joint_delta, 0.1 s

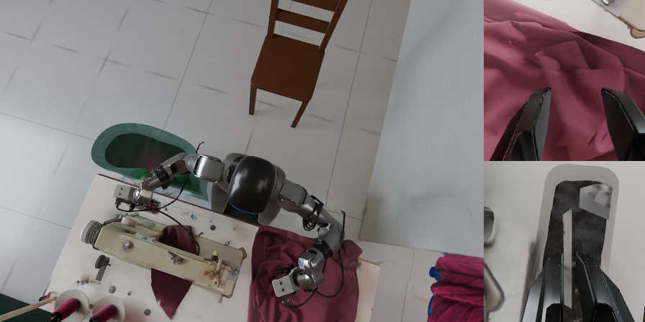R joints -3 -35 -38 8 91 35 -64, 167 -438 -1, 19 -50 -85, -98 -14 -14, 10. L joints -34 71 -3 -23 -12 71 -72, 269 193 113, 29 -43 -86, -82 -57 1, 40. Camera 146 16 1201, -22 -7 -97, -30 95 0

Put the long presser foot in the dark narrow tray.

R504492483474532515460499 L500500500500500500500501
